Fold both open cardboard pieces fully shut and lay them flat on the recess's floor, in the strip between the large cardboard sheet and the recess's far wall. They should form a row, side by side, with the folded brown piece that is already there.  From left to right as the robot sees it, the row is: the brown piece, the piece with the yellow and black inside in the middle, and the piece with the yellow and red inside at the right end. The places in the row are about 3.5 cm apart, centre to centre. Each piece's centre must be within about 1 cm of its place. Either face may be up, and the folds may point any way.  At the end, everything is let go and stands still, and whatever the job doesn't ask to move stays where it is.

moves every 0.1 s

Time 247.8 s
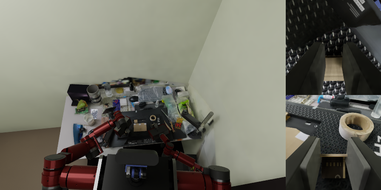C556 R531827387461546580590500544026e610796286 L474832368516598488441500419017e415774331

R505510492515500507500 L500494499
R503507496507500504514 L498496502500500499516
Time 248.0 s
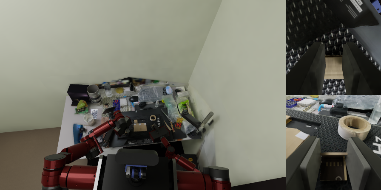C556 R532829385459536584590500544030e609798279 L474831368517598488441500419022e414774331

R502507497500501500513 L495499504500500499517
R499496501496500498500 L493500505500500500523
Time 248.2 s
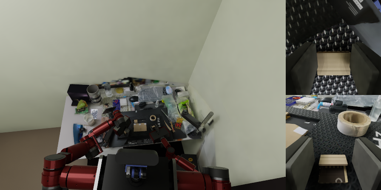C556 R532830385460538584590500543039e608798279 L473831369517598488441500419040e414774331

R498492502492500496500 L493500505500500500517
R497488503492499496500 L495500503
